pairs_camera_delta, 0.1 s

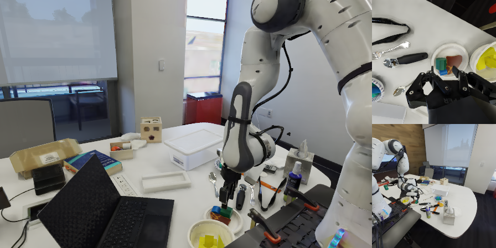R 162 302 886, -3 94 34, -51 28 -81, 63. Camera 650, 4 -94 -34

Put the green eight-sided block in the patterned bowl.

position x=-3 y=+14 z=+9 rotation rx=+0.1 ry=-1.7 rz=-0.6 grip=-1
